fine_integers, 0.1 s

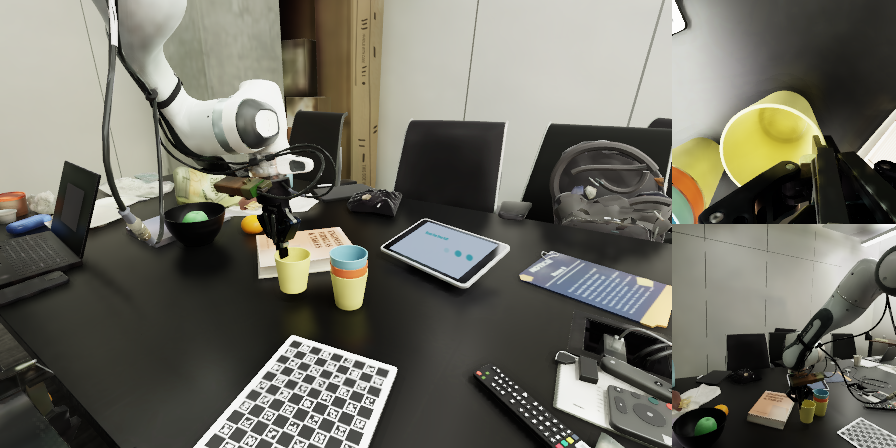R 650 129 96, -3 -13 -99, 17 98 -13, 3. Camera 157 -366 427, 76 54 -36, 58 -82 -1
64970,12894,9614,-2645,-31067,2045,347

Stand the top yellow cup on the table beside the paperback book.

65244,12659,9351,-2606,-31103,2248,0
